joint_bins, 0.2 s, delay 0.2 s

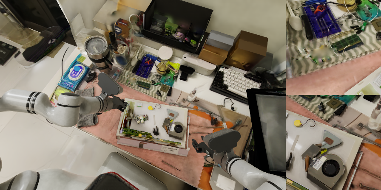R joints 42 65 -152 -105 -120 -34 198, 345 -152 80, 31 35 -88, 76 -65 0, 35. L joints -18 -76 140 121 158 62 -239, 324 218 66, 49 -12 -87, -24 -97 0, 15. Camera 159 16 752, 33 20 -92, 52 -86 0

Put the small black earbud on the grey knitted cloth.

128 128 128 128 128 128 128 150 136 135 128 131 130 121 129 0
